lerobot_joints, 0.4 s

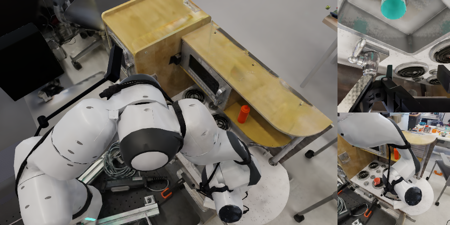R joints -8 44 -18 -118 94 132 -145, 548 -161 123, 46 45 -77, -67 75 4, 66. Camera 181 -303 1152, 27 42 -86, 84 -54 0
{"j1.pos": -8.4, "j2.pos": 43.9, "j3.pos": -18.5, "j4.pos": -118.1, "j5.pos": 93.9, "j6.pos": 132.2, "j7.pos": -145.4, "grip.pos": 76}

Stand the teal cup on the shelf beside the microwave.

{"j1.pos": -10.7, "j2.pos": 55.9, "j3.pos": -19.4, "j4.pos": -106.4, "j5.pos": 88.8, "j6.pos": 129.7, "j7.pos": -149.0, "grip.pos": 76}
